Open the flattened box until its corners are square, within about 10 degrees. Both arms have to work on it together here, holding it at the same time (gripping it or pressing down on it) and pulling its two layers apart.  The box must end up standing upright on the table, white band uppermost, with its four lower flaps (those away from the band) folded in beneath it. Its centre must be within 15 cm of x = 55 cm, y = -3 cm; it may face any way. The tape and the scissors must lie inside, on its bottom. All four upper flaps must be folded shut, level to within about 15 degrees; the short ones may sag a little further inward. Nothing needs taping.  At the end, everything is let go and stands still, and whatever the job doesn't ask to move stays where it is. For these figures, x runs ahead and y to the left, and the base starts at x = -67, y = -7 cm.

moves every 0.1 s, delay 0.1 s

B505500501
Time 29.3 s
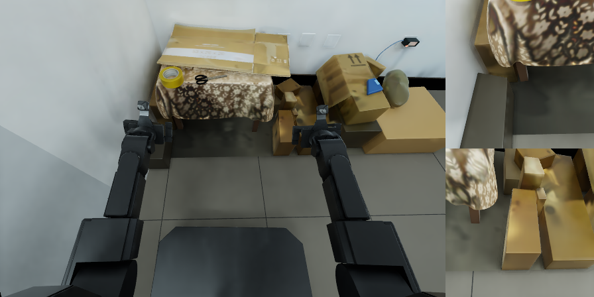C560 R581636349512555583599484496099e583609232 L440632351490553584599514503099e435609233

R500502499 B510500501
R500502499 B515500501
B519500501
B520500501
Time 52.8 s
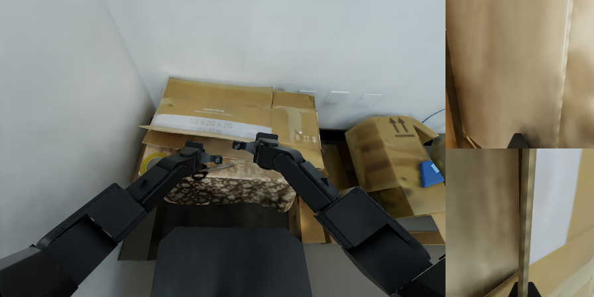C561 R536650338513575565513434574004e585607252 L476667343514570570488571430000e420604257

R508462499502500501497 L499511494
R500500500500500500497 L500500500500500500500 B500500500
R500500500
R502502496
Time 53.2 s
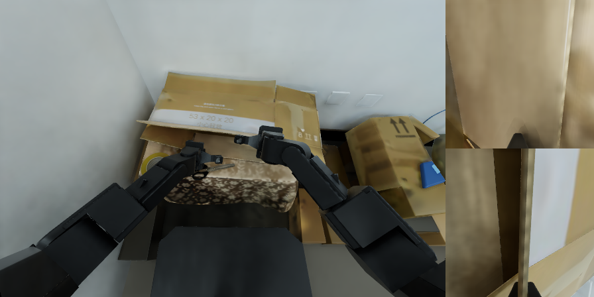C561 R537643338512575565513434574004e586606252 L476667343514570570488571431000e420604257

R500494500
R500497501
R500497501
R504487503503500502497 L500502499
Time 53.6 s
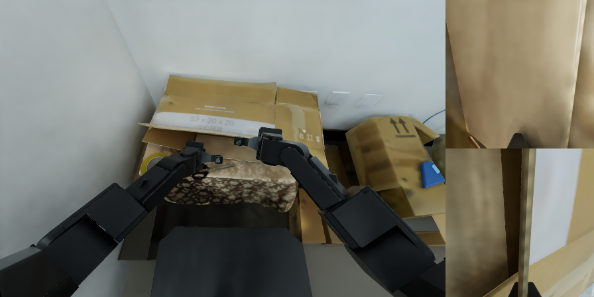C561 R537643337514576564512435575004e587606252 L476667343514570570488571431000e420604257

R507477504505500503497 L500504499
R512468501506500502497 L500504499
R518464498507501500497 L499505498
R520464497507501500497 L499505498
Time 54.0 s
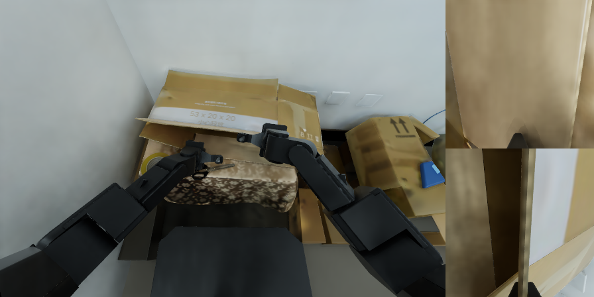C561 R539635337512573567513432572004e589606251 L476667343515570570489572431000e420604257

R524467495509500499497 L499505498
R527468494511500498497 L499505498
R529470492512501498497 L499505498
R531474491513501497497 L499504498
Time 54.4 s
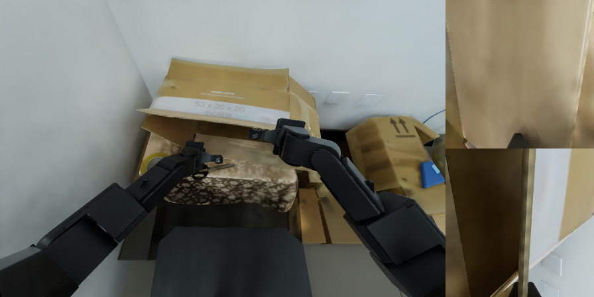C561 R548622334513563577512422562004e599602244 L476667343515570570489572431000e420604257

R534478490513501497497 L499504498
R536479490513501497497 L500504498
R538483491513501497497 L500503498
R540486491513501497497 L500503498
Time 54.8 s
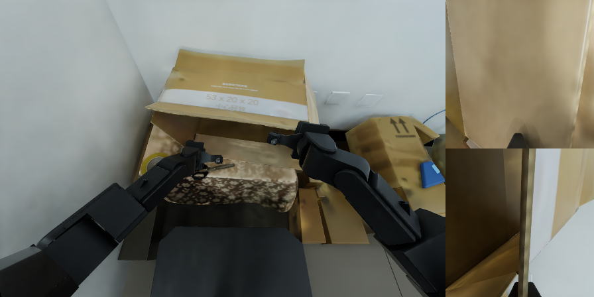C561 R558616330514550586510413549004e608598236 L476667343515570570489572431000e420604257

R541488491513501497497 L500503498
R528493494507502497497 L500503499
R528496495507502497497 L500502499
R534496495512501498497 L500502499
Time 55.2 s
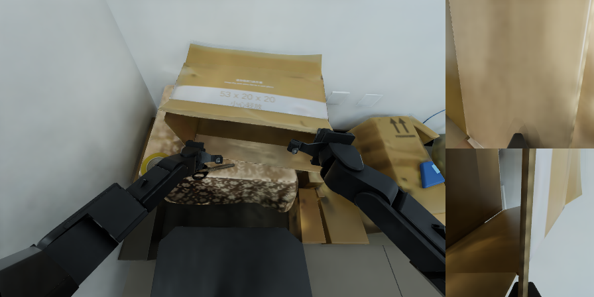C561 R570612327515535593508406534004e618591224 L476667343515570570489572431000e420604257

R540500493510502496497 L500502498
R539501495508502496497 L499502499
R539501497507502497497
R531500498504503497497 L498491488503500500514
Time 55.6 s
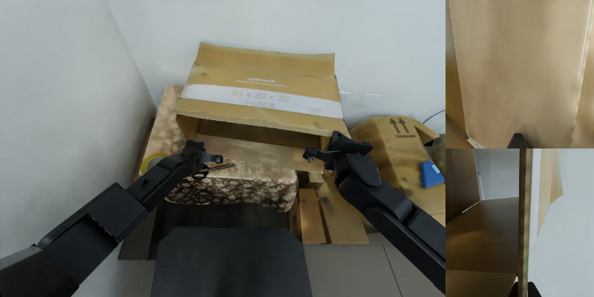C561 R582613323515522596507403521004e621587217 L476667343515570570489572431000e419604256

R517499500501503497497 L496481477506500500505
R507499502 L499472468508501499500
R506498502 L494477480506501500500
R506496502 L503475485510501498520
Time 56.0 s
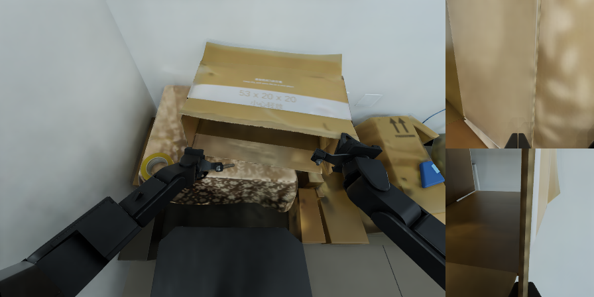C561 R585613322516522596506403521004e623585215 L476664334513567573488574434000e417605249

R505494502 L510472480515501497520
R505492502 L515475467513502495512
R504488502500500499497 L515482463511504496519
R503485502 L517477471513505496518
